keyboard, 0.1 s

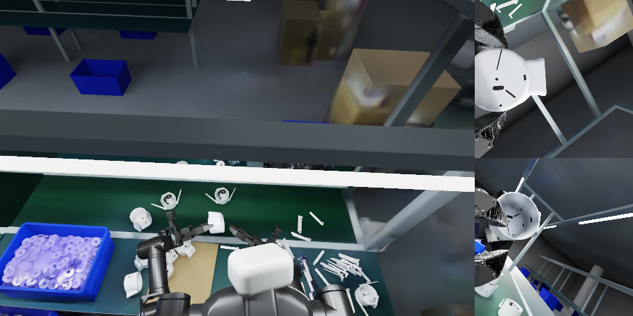R -3 1141 492, -84 -31 44, 3 78 62, 32. L -79 1095 492, 93 -27 25, -9 -83 -54, 83. Camera 1383, 2 77 63, 100 -2 0

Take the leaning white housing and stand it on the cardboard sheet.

R> a3 r2 w3 l1 x1 L> x41
